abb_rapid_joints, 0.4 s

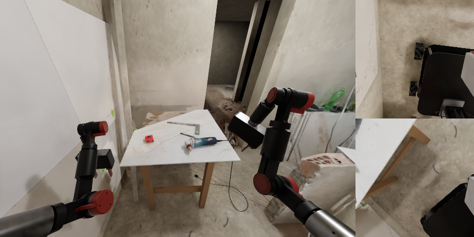R joints 166 -100 -76 -80 -21 134 35, 557 -295 273, 33 3 -94, -72 -64 -27, 70. L joints -134 -110 75 -84 30 122 8, 516 393 83, -1 0 -100, 11 -99 0, 70. Torso joints 628. Base. Head 0 30. Camera 99 -2 669, 87 0 -49, 0 -100 1
T_ROB_R: MoveAbsJ [165.7,-99.5,-76.1,-80.4,-21.1,133.7,35.0], vmax, fine, tool0;
T_ROB_R: g_MoveTo 70.0;
T_ROB_L: MoveAbsJ [-133.7,-110.3,74.8,-83.6,29.7,122.0,7.8], vmax, fine, tool0;
T_ROB_L: g_MoveTo 70.0;
Set_torso [628.2];
Set_base [0.0,0.0,0.0];
Set_head [0.0,30.0];

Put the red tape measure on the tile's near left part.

Set_base [18.1,-7.8,0.1];
